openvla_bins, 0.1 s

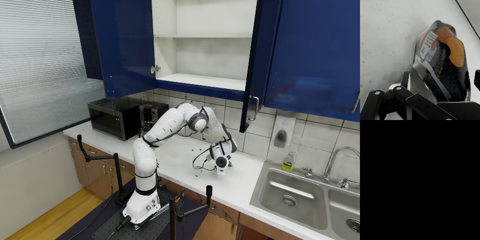R 345 338 1530, 25 21 94, 76 -64 -6, 87. Camera 1138, 0 -92 -39

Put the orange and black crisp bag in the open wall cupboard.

128 128 128 128 128 128 254
